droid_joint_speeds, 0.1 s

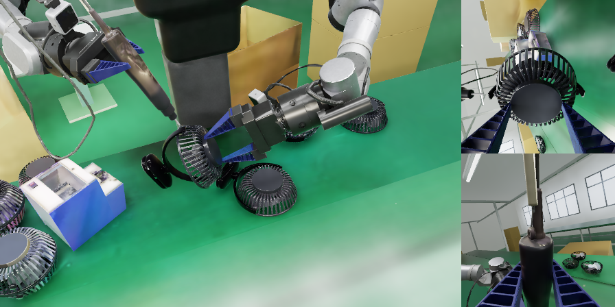R joints 34 -65 -4 -137 -35 -29 -60, 342 -203 407, 77 57 30, 63 -74 -23, 37. L joints -59 37 -61 -67 140 57 -83, 365 -83 177, -24 -90 -37, 10 36 -93, 74. Camera 933 -214 700, -70 20 -68, 33 94 -6

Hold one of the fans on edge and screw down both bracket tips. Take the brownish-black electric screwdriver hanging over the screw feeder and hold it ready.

[-0.09, 0.02, 0.11, 0.07, 0.03, -0.01, -0.01, 1.00, 0.00, 0.00, 0.00, 0.00, 0.00, 0.00, 0.00, 0.69]
